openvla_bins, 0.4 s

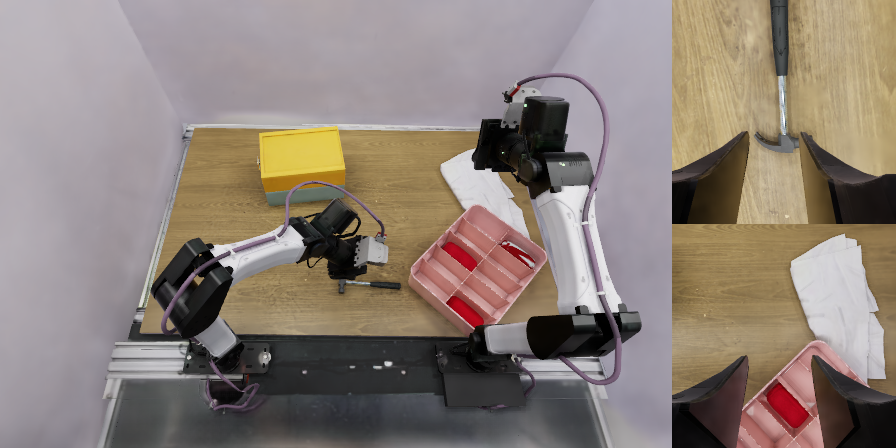R 331 -153 805, -3 -42 91, 100 -2 3, 50. L 47 115 934, 65 42 64, -12 88 -46, 38. Camera 961, 1 -49 -87

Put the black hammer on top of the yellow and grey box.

128 128 128 128 128 128 148 127 127 129 128 127 127 110
